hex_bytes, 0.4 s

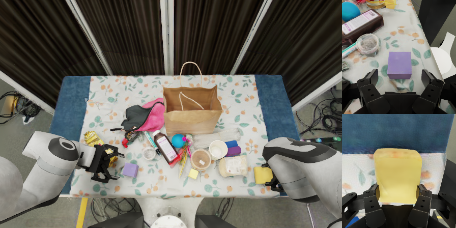R 370 847 73, -21 98 0, 1 1 -100, 56. L -235 796 101, 63 77 -13, -19 0 -98, 75. Camera 874, -3 92 38, 100 3 0

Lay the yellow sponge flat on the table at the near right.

80080080080080080000A7BC8018C87F97FE7FA1F3
